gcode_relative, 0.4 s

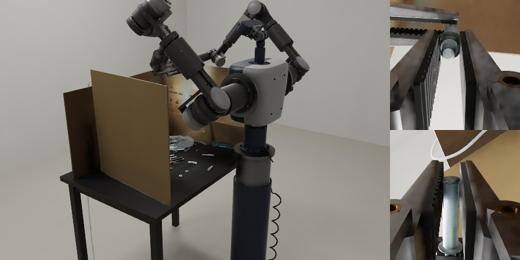R 596 -18 476, 51 82 -23, -56 11 -82, 10. L 557 23 510, 68 -50 -53, 44 86 -26, 12. Camera -712 1445 870, 55 -76 -34, -81 -59 0

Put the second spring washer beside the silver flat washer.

T1 G91 G1 X0.1 Y0.6 Z-0.1 A0.1 B0.4 C-0.3 S0.0
T2 G91 G1 X-7.8 Y6.2 Z6.1 A0.0 B0.0 C0.0 S8.5
